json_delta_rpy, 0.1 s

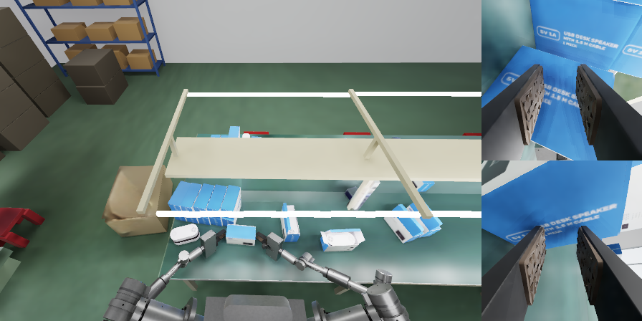R 451 -53 63, 63 74 -24, 40 -4 92, 25. L 463 170 66, 68 -68 -28, 36 -2 93, 25. Camera -63 32 1364, 66 2 -75, 2 -100 -1

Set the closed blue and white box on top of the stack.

{"right": {"position": {"x": 0.3, "y": 3.1, "z": 0.9}, "grip": 0.31}, "left": {"position": {"x": -0.3, "y": -3.1, "z": 0.4}, "rotation": {"roll": -0.1, "pitch": 0.1, "yaw": 0.1}, "grip": 0.31}}
